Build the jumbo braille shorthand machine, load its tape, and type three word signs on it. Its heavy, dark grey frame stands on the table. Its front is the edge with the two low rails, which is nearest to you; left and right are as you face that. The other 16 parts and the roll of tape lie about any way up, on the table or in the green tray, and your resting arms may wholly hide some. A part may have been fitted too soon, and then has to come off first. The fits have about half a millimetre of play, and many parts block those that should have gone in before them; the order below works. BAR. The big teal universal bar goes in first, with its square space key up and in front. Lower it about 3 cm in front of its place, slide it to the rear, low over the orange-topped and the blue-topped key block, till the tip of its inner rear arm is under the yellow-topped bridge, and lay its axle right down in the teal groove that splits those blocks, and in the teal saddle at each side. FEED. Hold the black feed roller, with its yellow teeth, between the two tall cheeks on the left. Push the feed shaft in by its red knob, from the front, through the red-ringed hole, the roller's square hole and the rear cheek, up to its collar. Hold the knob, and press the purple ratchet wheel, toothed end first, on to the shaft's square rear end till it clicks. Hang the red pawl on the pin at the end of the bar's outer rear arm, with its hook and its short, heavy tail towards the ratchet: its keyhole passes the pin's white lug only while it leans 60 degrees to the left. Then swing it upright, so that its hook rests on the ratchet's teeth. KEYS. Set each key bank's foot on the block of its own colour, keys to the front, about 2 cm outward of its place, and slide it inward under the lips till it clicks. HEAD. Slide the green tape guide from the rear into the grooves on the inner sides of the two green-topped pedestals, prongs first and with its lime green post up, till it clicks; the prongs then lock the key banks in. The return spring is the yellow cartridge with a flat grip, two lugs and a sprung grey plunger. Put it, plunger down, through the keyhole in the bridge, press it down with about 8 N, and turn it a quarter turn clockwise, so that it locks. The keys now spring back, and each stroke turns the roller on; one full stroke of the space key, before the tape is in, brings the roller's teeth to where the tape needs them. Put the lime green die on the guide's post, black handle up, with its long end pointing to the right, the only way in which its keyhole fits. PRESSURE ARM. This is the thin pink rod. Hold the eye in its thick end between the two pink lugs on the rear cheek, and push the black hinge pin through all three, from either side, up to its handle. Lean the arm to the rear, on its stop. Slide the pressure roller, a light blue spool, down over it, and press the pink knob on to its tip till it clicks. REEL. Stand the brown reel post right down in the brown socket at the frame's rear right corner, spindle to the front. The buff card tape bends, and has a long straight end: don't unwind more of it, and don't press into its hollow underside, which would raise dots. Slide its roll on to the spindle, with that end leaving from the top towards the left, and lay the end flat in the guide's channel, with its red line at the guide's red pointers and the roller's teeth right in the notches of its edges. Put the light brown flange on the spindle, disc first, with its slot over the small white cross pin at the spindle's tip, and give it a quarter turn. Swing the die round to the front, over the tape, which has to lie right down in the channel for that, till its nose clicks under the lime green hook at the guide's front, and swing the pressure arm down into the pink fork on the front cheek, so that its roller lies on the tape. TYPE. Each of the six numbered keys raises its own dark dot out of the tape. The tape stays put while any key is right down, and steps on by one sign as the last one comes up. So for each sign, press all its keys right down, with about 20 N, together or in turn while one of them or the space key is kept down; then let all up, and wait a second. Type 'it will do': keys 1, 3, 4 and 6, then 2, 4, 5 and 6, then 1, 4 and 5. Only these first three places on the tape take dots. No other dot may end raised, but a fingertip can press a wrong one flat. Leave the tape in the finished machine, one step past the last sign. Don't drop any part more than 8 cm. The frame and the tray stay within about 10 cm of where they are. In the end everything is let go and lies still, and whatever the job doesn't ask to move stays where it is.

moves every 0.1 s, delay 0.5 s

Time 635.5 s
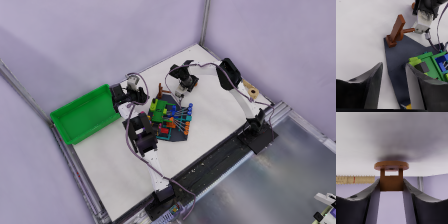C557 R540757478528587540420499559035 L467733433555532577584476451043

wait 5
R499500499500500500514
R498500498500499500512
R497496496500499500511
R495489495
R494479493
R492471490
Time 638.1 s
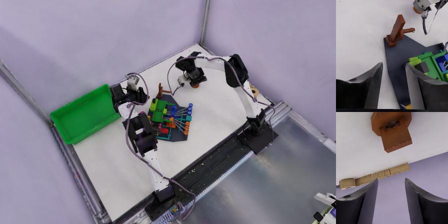C557 R556744476534587536471473592049 L467733433555532577584476451043

R548481487542561522505
R545485487543560521508
R544489488544560520505
R542493489546560519510
R540496491547560518507
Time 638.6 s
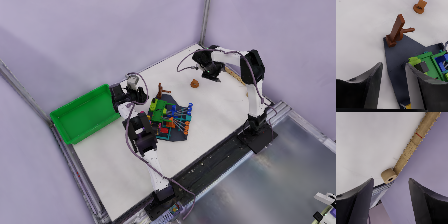C557 R578738472542584534539449577061 L467733433555532577584476451043

R539500490545555515512
R539502490543551513508
R536505490538544510509
R533506492535539507500
R527506496531533505500
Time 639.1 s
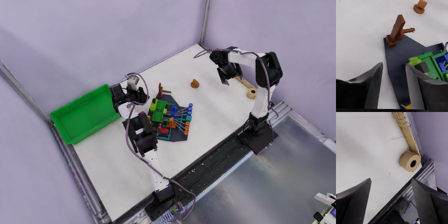C557 R599739463550580533585447499074 L467733433555532577584476451043

R524506498529529503500
R521505501527524502500
R519503502525522502500
R518501504523519501500
R518500506521517500500
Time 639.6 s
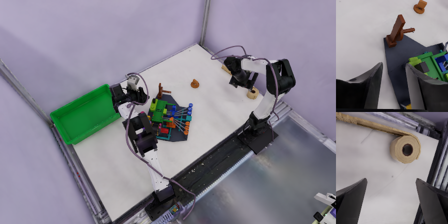C557 R614745455557577528571471436087 L467733433555532577584476451043

R516499508517511498500
R514498510513507497500
R511493511511503496500
R508490510509502496500
R507489508508501495500
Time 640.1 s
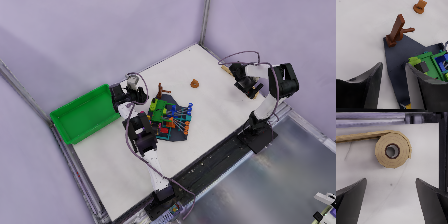C557 R621751451560575526551489415087 L467733433555532577584476451043

R507489506506500495500
R507489505506500495500
R507489504506500495500
R506490503505500495500
R505492503503500496500
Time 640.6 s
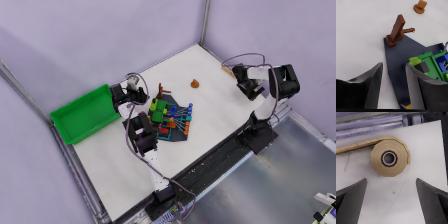C557 R623754452561574527544496410087 L467733433555532577584476451043

R504496502
R501499501
hold
hold
hold
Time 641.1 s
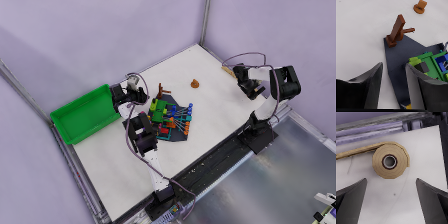C557 R625752453563571530544499410087 L467733433555532577584476451043

R502504502
R505507504500499500500
R508511505
R510516505
R510517504
R509517506
R507515506
